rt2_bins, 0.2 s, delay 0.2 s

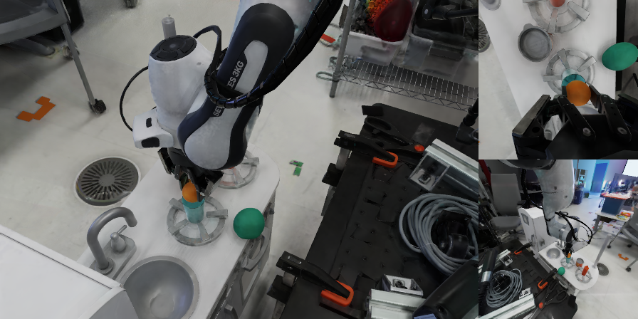R 610 -1 113, -1 0 -100, -99 12 1, 42. Camera 275 418 820, 31 -58 -76, -88 -48 0

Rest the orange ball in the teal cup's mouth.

0 128 128 125 128 128 128 250
